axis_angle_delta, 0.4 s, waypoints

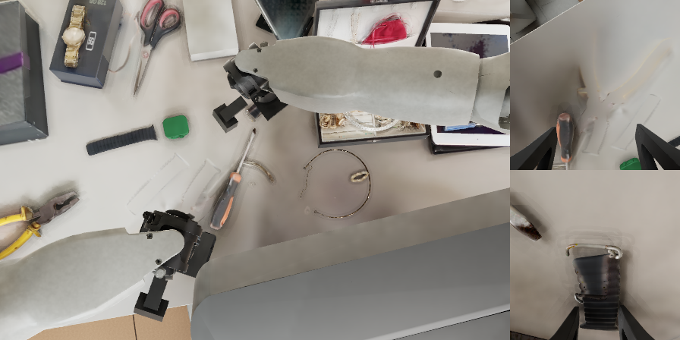R 485 -50 13, 9 -20 -98, 92 39 0, 30. L 237 172 128, 5 10 -99, 52 85 11, 63. Camera 161 60 992, 19 -5 -98, -23 -97 0

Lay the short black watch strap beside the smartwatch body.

right position: -0.6 0.7 3.4; rotation: 0.25 0.77 0.58 0.1; gripper: 0.0
left position: 0.0 0.0 0.0; gripper: 6.4
